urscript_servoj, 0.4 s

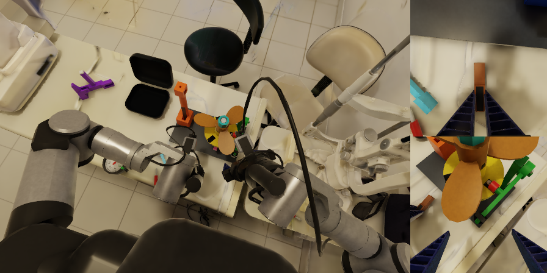R joints -46 -50 43 -134 -46 83 -56, 354 -61 103, 42 37 -83, 68 -73 2, 102. L joints -62 47 -75 -128 46 89 -11, 281 100 7, 27 2 -96, 8 -100 0, 16. Camera 163 0 786, 32 10 -94, 31 -95 0
servoj([-0.7995, -0.8708, 0.7477, -2.3391, -0.8032, 1.4459, -0.9768]) # right
rq_move(2) # right
servoj([-1.0832, 0.8224, -1.3173, -2.2323, 0.8011, 1.5597, -0.2005]) # left
rq_move(216) # left

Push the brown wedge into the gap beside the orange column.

rq_move(0) # right
servoj([-1.1041, 0.8396, -1.2869, -2.2641, 0.8457, 1.5799, -0.2052]) # left
rq_move(255) # left
